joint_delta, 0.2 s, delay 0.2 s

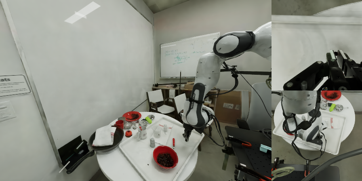R joints -19 45 1 -136 11 182 -12, 422 -154 69, 3 -1 -100, 30 95 0, 7. Camera 403 562 654, 53 -81 -24, -84 -53 -7

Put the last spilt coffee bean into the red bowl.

R694458464531542409635493
